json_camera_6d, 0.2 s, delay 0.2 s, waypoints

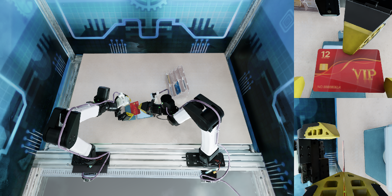R -43 56 970, -94 -8 34, 27 46 85, 0. L -97 56 970, 85 10 52, 21 84 -50, 93. Camera 953, -1 -50 -87
{"right": {"position": [-0.043, 0.056, 0.970], "rotation": [0.223, -0.884, 0.411, 0.267, 0.461, 0.847], "gripper": 0.000}, "left": {"position": [-0.097, 0.056, 0.970], "rotation": [0.485, -0.532, -0.694, 0.209, 0.841, -0.499], "gripper": 0.093}}

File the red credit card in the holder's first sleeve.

{"right": {"position": [-0.043, 0.052, 0.967], "rotation": [0.222, -0.885, 0.409, 0.253, 0.458, 0.852], "gripper": 0.000}, "left": {"position": [-0.099, 0.054, 0.963], "rotation": [0.493, -0.531, -0.689, 0.203, 0.840, -0.503], "gripper": 0.093}}
